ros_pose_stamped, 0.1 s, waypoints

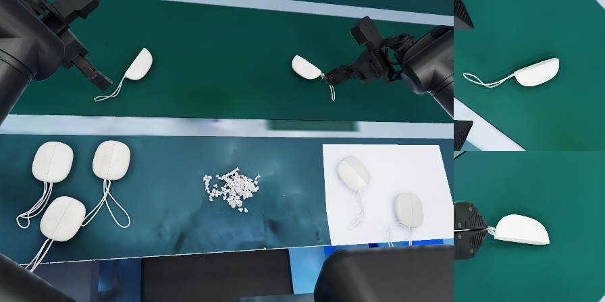R 600 -286 64, 22 27 -94, 76 -64 0, 2. L 553 366 130, 17 -22 -96, -77 -64 1, 108. Camera 149 202 844, 27 -19 -94, -5 -98 19
right_pose: {position: {x: 0.6003, y: -0.2860, z: 0.0637}, orientation: {x: -0.893, y: -0.415, z: -0.160, w: 0.076}}
right_gripper: {position: 0.0015}
left_pose: {position: {x: 0.5530, y: 0.3662, z: 0.1296}, orientation: {x: 0.897, y: -0.420, z: 0.127, w: 0.062}}
left_gripper: {position: 0.1076}

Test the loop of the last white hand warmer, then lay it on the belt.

right_pose: {position: {x: 0.5897, y: -0.2979, z: 0.0421}, orientation: {x: -0.896, y: -0.417, z: -0.137, w: 0.065}}
right_gripper: {position: 0.0000}
left_pose: {position: {x: 0.5536, y: 0.3658, z: 0.1294}, orientation: {x: 0.898, y: -0.417, z: 0.126, w: 0.058}}
left_gripper: {position: 0.1078}
